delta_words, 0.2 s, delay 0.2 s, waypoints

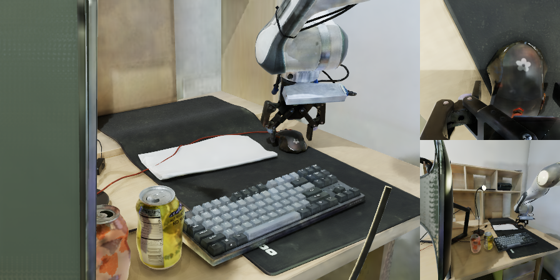R 195 467 1175, -2 99 14, -99 0 -16, 88. Camera 484, 0 37 93, 100 0 0

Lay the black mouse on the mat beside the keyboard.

R right 1 up 1 near 3 tipaway 0 open 1
